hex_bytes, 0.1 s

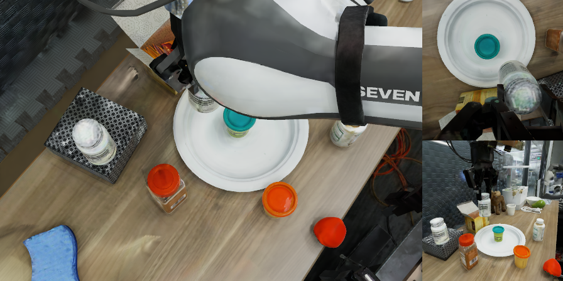R -8 535 272, -2 100 -2, -74 -3 -67, 40. Camera 736, 0 95 32, 100 0 0

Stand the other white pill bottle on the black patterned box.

78E8787EC7F88037E3FFF
